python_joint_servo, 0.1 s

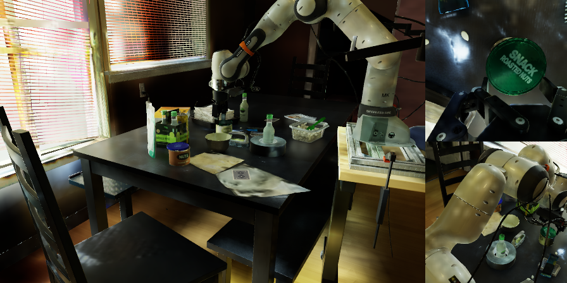R joints -9 46 1 -95 -2 141 -1, 674 -94 69, 0 0 -100, 8 100 0, 81. Camera 200 1341 478, 32 -89 -32, -94 -34 0
arm.servo_j([-0.165, 0.802, 0.025, -1.650, -0.042, 2.453, -0.010])
arm.gripper.move(0.081)

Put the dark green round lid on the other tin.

arm.servo_j([-0.160, 0.802, 0.022, -1.650, -0.045, 2.453, -0.005])
arm.gripper.move(0.061)
